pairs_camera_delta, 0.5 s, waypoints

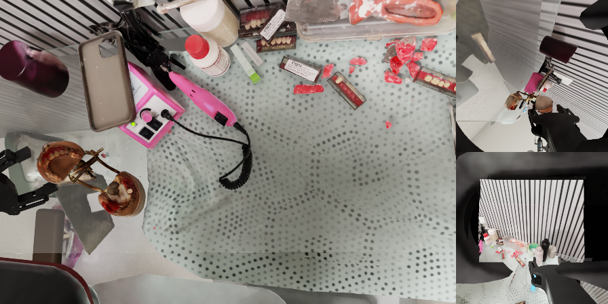R 374 -30 401, -6 -70 71, 89 -36 -27, 66. L -279 30 727, 88 -46 7, -30 -68 -67, 65. Camera 727, -32 -10 -94

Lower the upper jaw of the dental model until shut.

L: position x=+28 y=-12 z=+4 rotation rx=-0.4 ry=-0.1 rz=+0.0 grip=+1
